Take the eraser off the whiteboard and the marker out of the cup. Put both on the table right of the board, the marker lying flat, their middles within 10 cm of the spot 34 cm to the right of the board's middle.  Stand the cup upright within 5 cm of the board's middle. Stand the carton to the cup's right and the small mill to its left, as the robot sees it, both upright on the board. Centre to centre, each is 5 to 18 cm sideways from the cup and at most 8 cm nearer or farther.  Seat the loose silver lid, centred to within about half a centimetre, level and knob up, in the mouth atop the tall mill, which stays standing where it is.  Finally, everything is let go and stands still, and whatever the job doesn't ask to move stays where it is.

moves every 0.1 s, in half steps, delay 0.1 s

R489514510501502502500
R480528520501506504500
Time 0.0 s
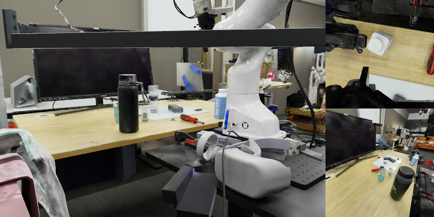C510 R558495561524597503428520434087e588411450

R466548534503510508500
R456564542504512511500
R451572546505516513500
R449574546505516513500
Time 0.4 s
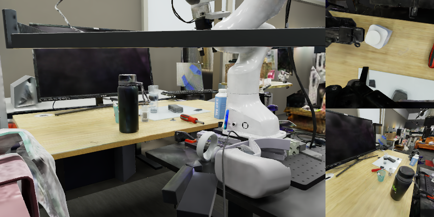C510 R553502566520598504425518437087e585409456

R450574548506518515500
R450572548506518515500
R450572548506520515500
R450570548506520515500
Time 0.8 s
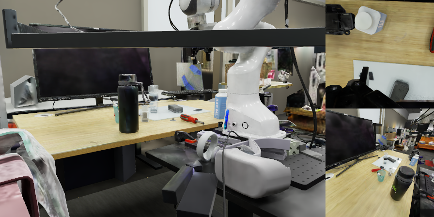C510 R546512573515599506419515443087e580405466

R449570546506520515500
R450570548506520517500
R450570550506520517500
R450570550508520516500
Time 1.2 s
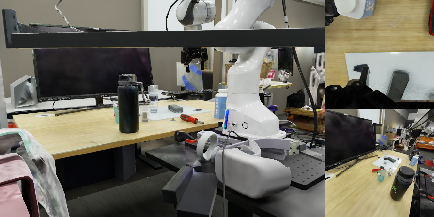C510 R538522580508599508414511450087e575403477

R451570552507518514500
R451568552507518514500
R450568555507518512500
R450568557509518512500
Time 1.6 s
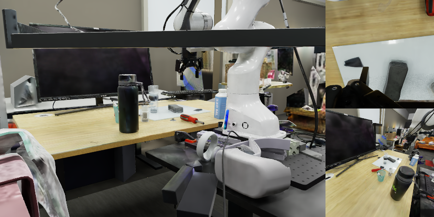C510 R532532586501599512410507457087e569403488

R449568559509518512500
R449568559509518512500
R463550543505514509500
R466546540505512507500
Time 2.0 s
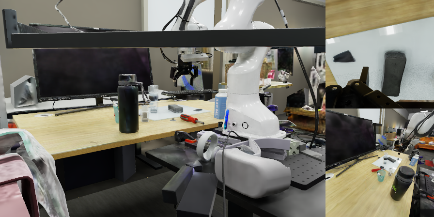C510 R525542593497599516407503464087e562405499

R468542540505510507500
R469538537505510507500
R474530529504508505500
R479528523504508505500
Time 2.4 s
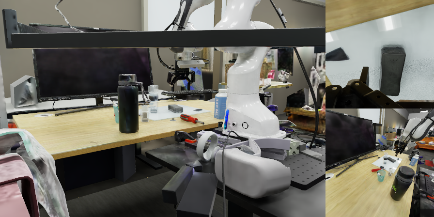C510 R522547597496598518406502467087e558407507

R481526518504508505500
R482524515504506505500
R484522514501506504500
R484520514501506504500
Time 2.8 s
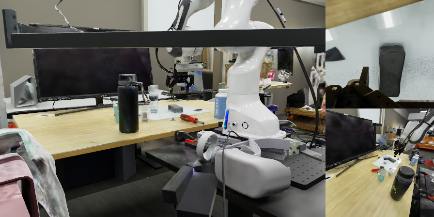C510 R520551598495598519405501468087e555409511

R486520514501506504500
R486520514503504503500
R488518513
R489512510
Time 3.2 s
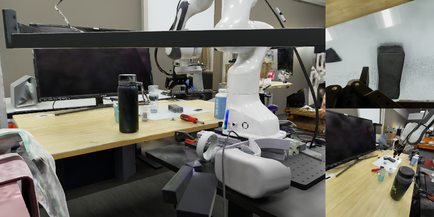C510 R520554599494598520405501469087e553410513

R490506508
R490502508
R491500505
R491500505
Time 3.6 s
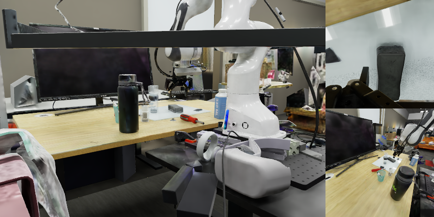C510 R519555600494598520405501469087e553411514

R493500505
R496500501
hold
hold
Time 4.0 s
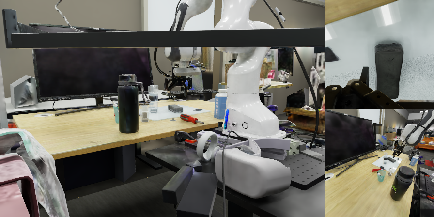C510 R518555600494598521405500470087e552411515

hold
R505514509
R511530517
R514552527
R517568534
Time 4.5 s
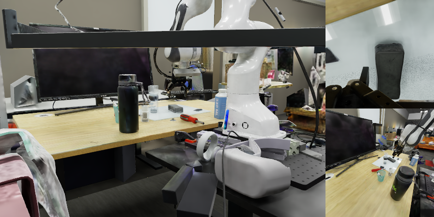C510 R518557601493598521404500472087e551413518

R515576535
R512578532
R505570526
R502560523
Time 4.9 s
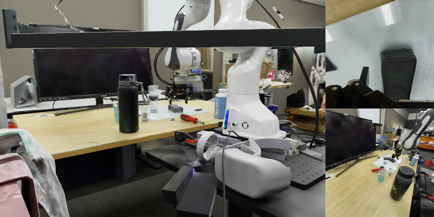C510 R520568605494598521404500473087e548418526

R502538516500496500460
R503518514500496500460
R505504509500494500460
R507498506500494500460
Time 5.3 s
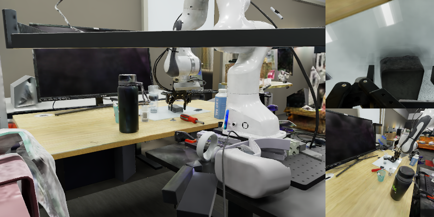C510 R519573606494598521404500473064e546422531

R508496504500494500460
R508496504500494500460
R507496502500496500460
R504496501500498500460
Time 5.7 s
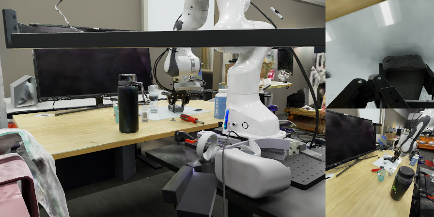C510 R520573607493598521404500471048e547422531

R502498499500498500460
hold
hold
hold
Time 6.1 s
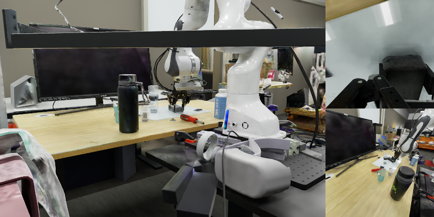C510 R520573607493598520404500470048e547422531

hold
R502484499
R502472499
R502450499
R502432495
R505444490
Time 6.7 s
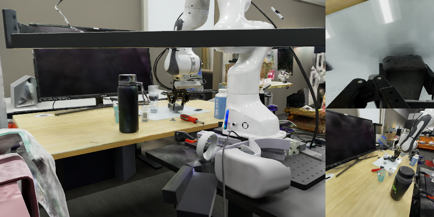C510 R519569609492597522404499470048e548421529

R509460484
R512480481
R513492478494500496490
R512498481494500496490
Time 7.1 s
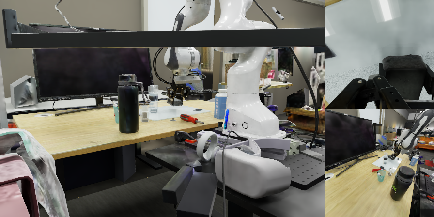C510 R519564609492597522404499470048e549418526

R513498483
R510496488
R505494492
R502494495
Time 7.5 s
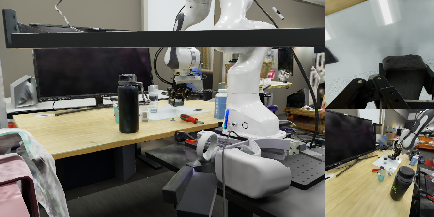C510 R520564607493598520404499471048e550417525

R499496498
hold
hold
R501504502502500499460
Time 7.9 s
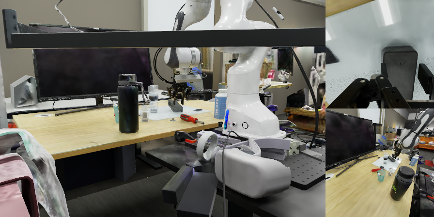C510 R520564607493598520404500470034e550417524

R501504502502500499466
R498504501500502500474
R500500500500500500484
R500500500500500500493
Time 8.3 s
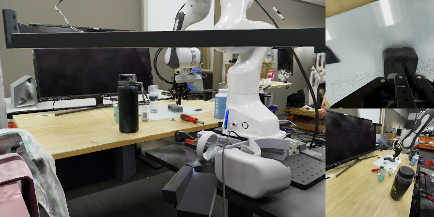C510 R520564607494598520405500470000e550417524

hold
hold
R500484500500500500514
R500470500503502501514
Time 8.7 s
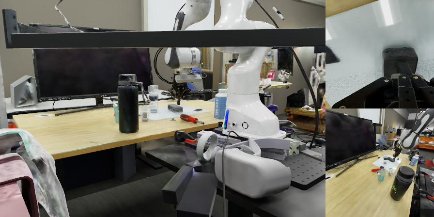C510 R520564607494598520405500469003e550416524

R498450507513502506527
R495434510522504509517
R493448511527504509540
R493470509525504510540
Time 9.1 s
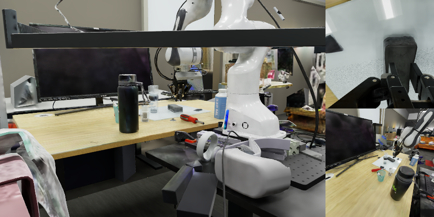C510 R520556609492596528405501470031e551414521

R492488503517502506540
R497498503510502505540
R498500505506502504537
R498498507505502502528
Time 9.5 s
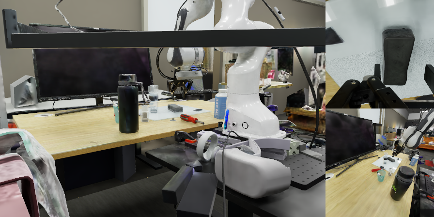C510 R520555609490594533405500470069e551413519

R498498507505502502518
R498498507505502502509
R498500505
R497502503
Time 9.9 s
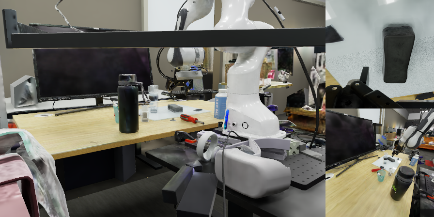C510 R520554609489593535404500471087e551413519

R499504503
R499504503
R499504503
R499504503
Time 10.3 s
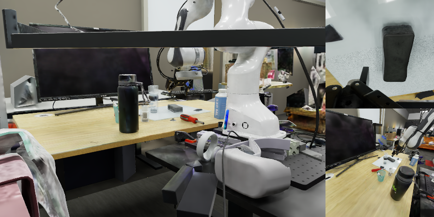C510 R519554609489593535404500471087e551413519

R499504503
R499504503
hold
hold
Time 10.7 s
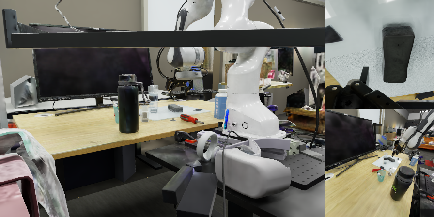C510 R519555609489593535404500471087e550414519

hold
hold
hold
hold
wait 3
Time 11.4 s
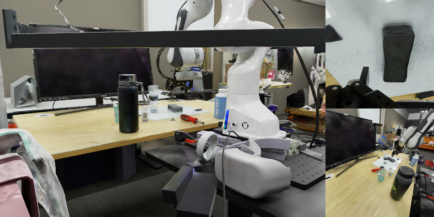C510 R519555610489593536404500471087e550414520

R499516509498498501500
R496530518498494501500
R494550530498492501500
R493566539500488500500
R491574539500490500500
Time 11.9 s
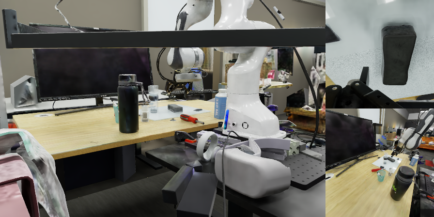C510 R519560612488593535405499469087e550417525

R488576538502490499500
R486568533502492499500
R487558528500494500500
R488536519500494500460
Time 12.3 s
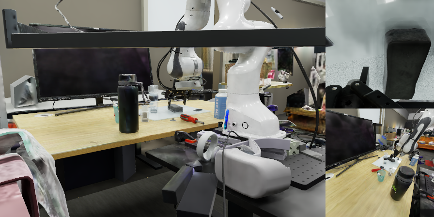C510 R518570616488593534405500468087e547424533

R492516514501494502460
R495504508503494501460
R498496505503494501460
R499496503500494500460
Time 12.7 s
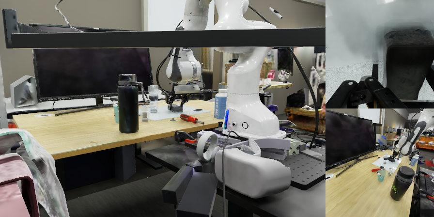C510 R517573618488593534405500468054e546427537

R500496500500494500460
R500498500500496500460
R502498499500498500460
R499498498500500500460
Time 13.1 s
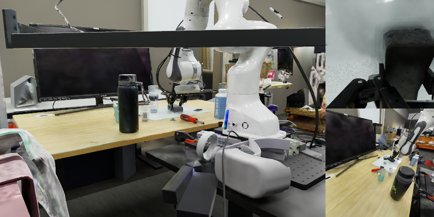C510 R517573618487593534406500465048e547427537

hold
hold
hold
hold
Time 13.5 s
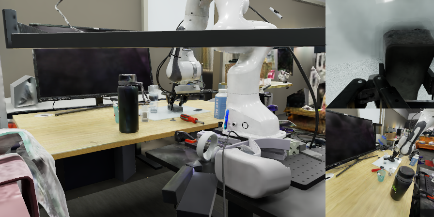C510 R517573618487593534406500465048e547427537

R502486499
R502472499
R502450499
R503432497
R505442490
R507460485
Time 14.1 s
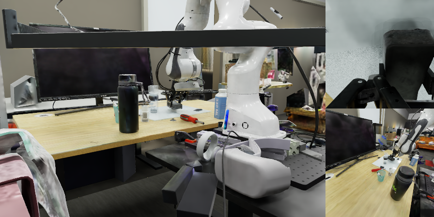C510 R516566621486592536406500465048e548425535

R510478479
R511492477495500498490
R510496479495500498490
R510496479
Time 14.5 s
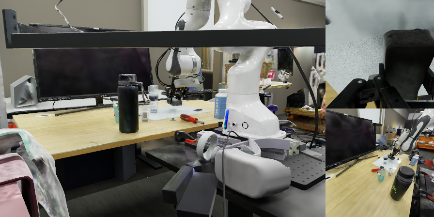C510 R516564620486592536406500465048e549422532

R507494485
R505492490
R502494495
hold
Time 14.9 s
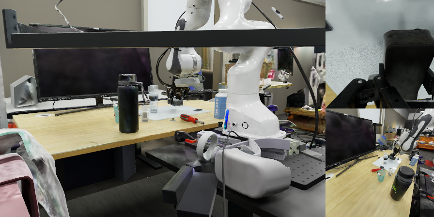C510 R517563618487593535406500465048e550421531

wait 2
R499504503
R499504503
R499504503
R499504503
R499504503
R499504503
R499504503
R499504503
R499504503
R499504503
R499502503
R499502503
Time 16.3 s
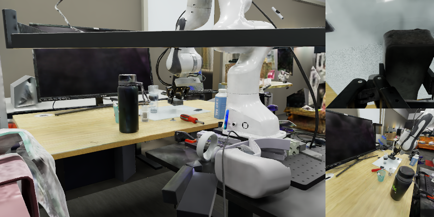C510 R517563618487593534406500465048e550421531

R499500504
R498500505
R507486512500506500490
R514474520500510500490
R535474538500522500490
R553476551500532500490
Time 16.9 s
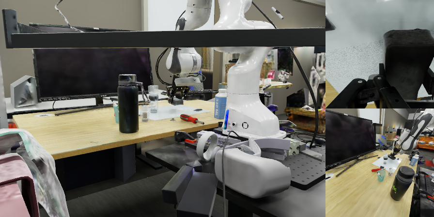C510 R518562620488593535405500468048e550421531

R564480559500542500490
R563488562498548501490
R562494565498552501490
R559500568498554501490
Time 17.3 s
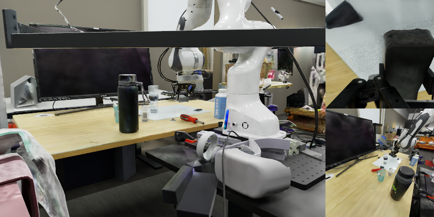C510 R529560629495593537401499489048e548422531

R560504570500556500490
R560506572499556498490
R561506573499558498490
R562506575499558498490
